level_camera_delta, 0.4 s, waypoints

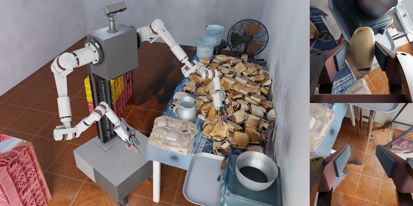R -96 1052 1104, 50 87 -2, -4 0 -100, 50. L 410 1026 1271, 13 75 -65, -68 -41 -61, 46. Base. Head 0 52. Camera 1324, 0 56 83, 100 0 0

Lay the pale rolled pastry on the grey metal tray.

R500500500500500500501 L500500500500500500496 B499499477 E500499
